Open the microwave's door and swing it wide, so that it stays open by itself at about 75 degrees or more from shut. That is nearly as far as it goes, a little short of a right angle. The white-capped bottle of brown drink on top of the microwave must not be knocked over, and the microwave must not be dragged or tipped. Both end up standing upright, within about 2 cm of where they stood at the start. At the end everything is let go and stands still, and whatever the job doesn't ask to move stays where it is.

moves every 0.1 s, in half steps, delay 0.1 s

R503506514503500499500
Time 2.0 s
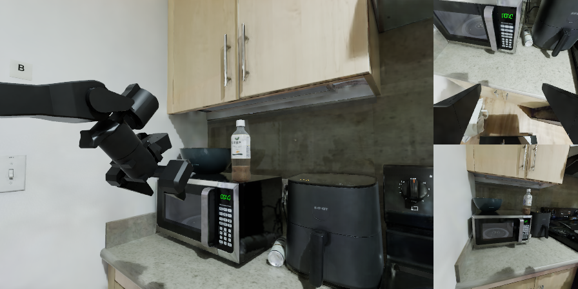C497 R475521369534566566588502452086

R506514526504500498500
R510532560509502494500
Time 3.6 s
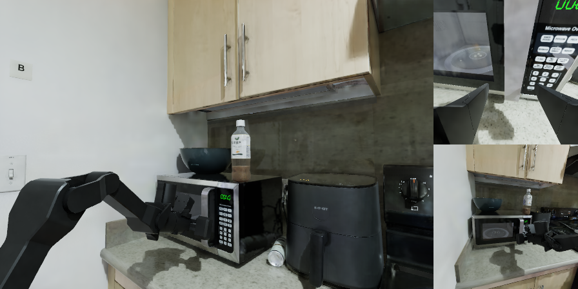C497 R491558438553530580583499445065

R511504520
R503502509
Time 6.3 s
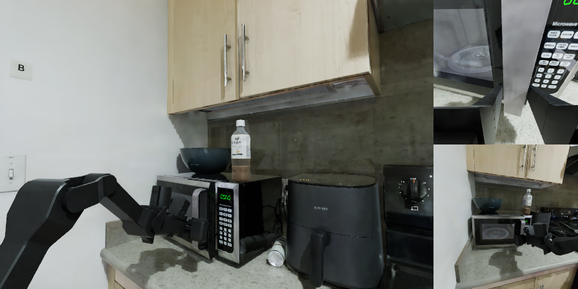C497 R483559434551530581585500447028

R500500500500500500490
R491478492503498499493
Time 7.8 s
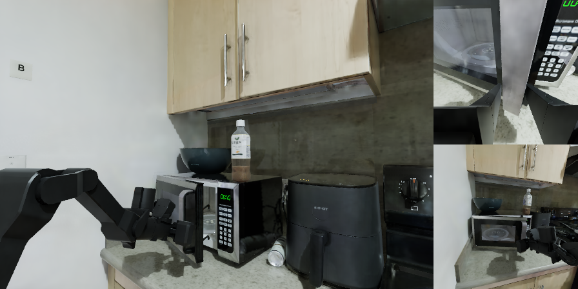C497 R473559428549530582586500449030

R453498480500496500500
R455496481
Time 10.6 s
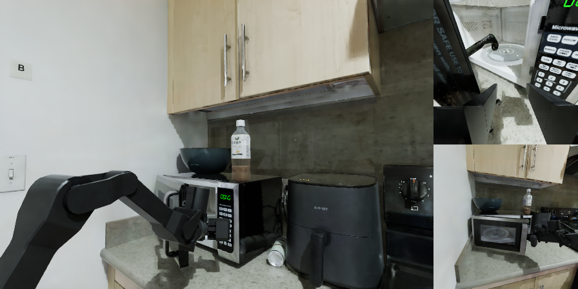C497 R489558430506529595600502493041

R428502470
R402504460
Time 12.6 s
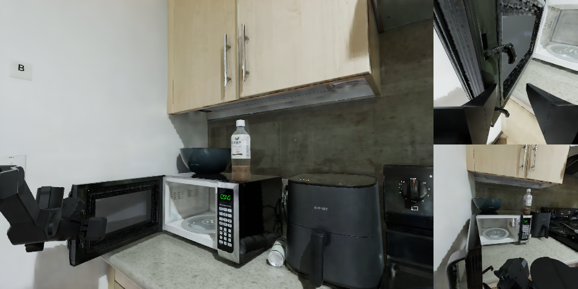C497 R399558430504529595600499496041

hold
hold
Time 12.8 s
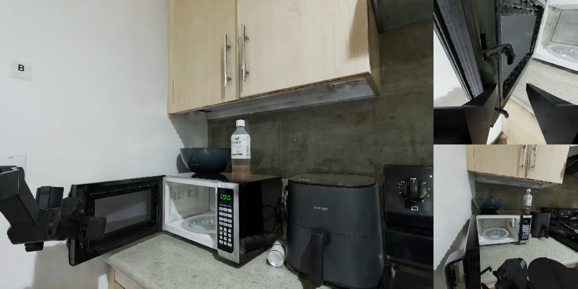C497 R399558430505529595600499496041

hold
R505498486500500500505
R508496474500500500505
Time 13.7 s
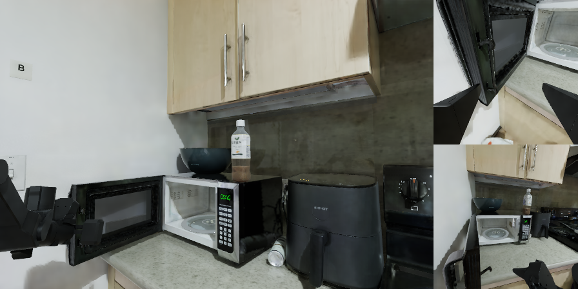C497 R404555414504529596600499496086

R504498491
hold
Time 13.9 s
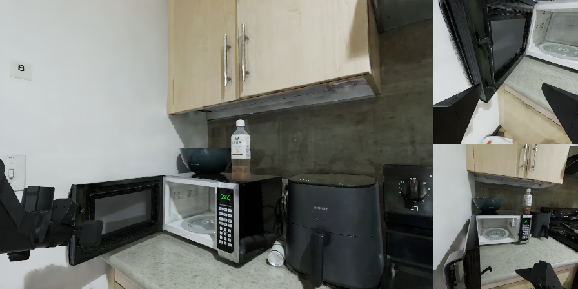C497 R405555413504529596600499496086

hold
hold
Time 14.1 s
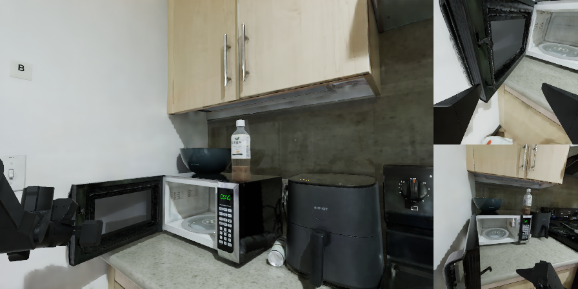C497 R405555413504529596600499496086

hold
hold
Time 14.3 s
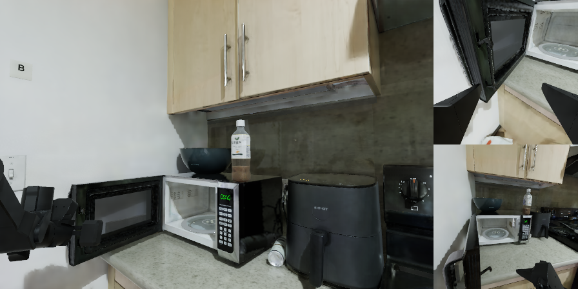C497 R405555413504529596600499496086

hold
hold
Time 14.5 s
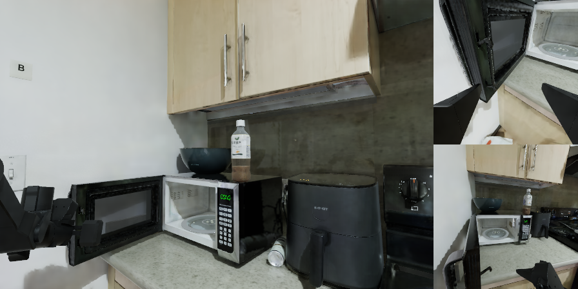C497 R405555413504529596600499496086

hold
hold
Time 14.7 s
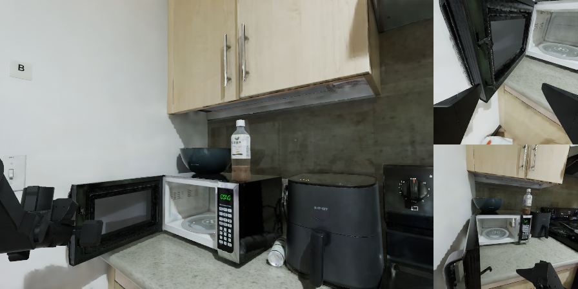C497 R405555413504529596600499496086

hold
hold
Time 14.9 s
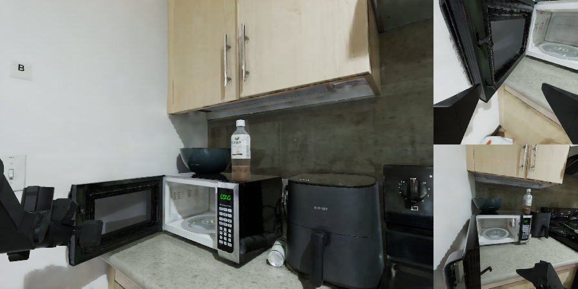C497 R405555413504529596600499496086

hold
hold
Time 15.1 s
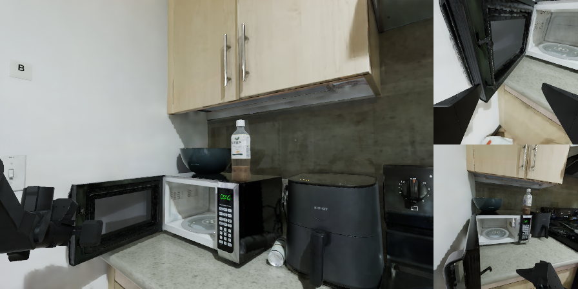C497 R405555413504529596600499496086

done
